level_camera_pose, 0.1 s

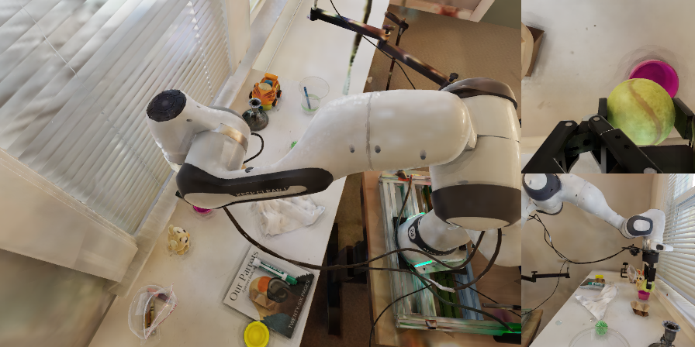R -153 717 319, 0 100 2, -42 1 -91, 62. Camera 799, 0 89 45, 100 -1 0
R462679330500600502458501409062

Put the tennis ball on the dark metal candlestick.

R469673339501600499458500409022
